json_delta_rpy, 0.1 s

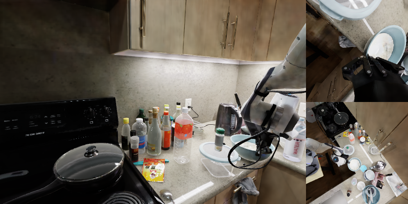R 575 -326 85, 27 -15 -95, 74 -60 31, 6. Camera 172 475 490, 89 -42 -20, -42 -91 2

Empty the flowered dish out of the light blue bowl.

{}
